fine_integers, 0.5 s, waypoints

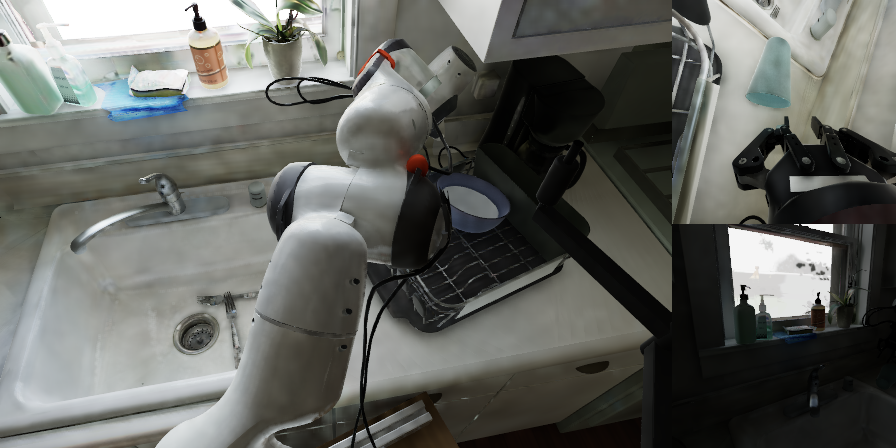R 616 -437 94, 28 42 -86, 90 20 39, 44. Camera -81 -51 835, 57 -25 -78, -40 -92 0
61571,-43676,9416,-17964,-24162,-8140,4366

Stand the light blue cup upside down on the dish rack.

58336,-39348,11461,-21163,-25337,-1985,7983
